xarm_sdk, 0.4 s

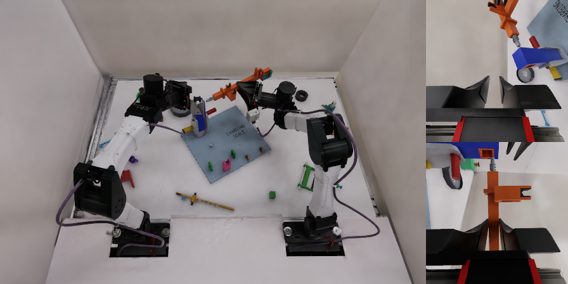R 503 -56 210, 24 97 1, -3 -1 100, 24. L 449 142 272, 68 -63 -38, -47 2 -88, 27. Camera -169 41 950, 50 1 -87, -1 -100 -1
right.set_servo_cartesian([503.3, -56.4, 209.9, 89.2, 1.5, 165.9])
right.set_gripper_position(216)
left.set_servo_cartesian([449.1, 141.5, 272.3, -113.3, -16.5, -126.1])
left.set_gripper_position(243)

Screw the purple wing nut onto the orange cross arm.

right.set_servo_cartesian([505.4, -56.0, 198.7, 90.0, -0.1, 165.3])
right.set_gripper_position(0)
left.set_gripper_position(247)
